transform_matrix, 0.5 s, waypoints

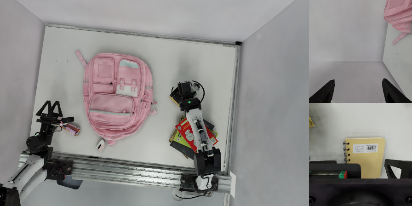R 442 -256 43, 17 5 -98, 60 79 15, 95. L 344 361 207, 99 -10 3, 3 0 -100, 78. Camera 357 -126 1174, 4 1 -100, 10 -99 -1
right matrix: -0.784 0.597 0.170 0.442 0.613 0.789 0.053 -0.256 -0.102 0.146 -0.984 0.043; gripper: 0.095
left matrix: -0.096 0.033 0.995 0.344 -0.995 0.005 -0.096 0.361 -0.008 -0.999 0.032 0.207; gripper: 0.078

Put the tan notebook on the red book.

right matrix: -0.779 0.592 0.209 0.452 0.615 0.785 0.070 -0.256 -0.123 0.182 -0.976 0.024; gripper: 0.096
left matrix: -0.096 0.033 0.995 0.344 -0.995 0.005 -0.096 0.361 -0.008 -0.999 0.033 0.207; gripper: 0.080
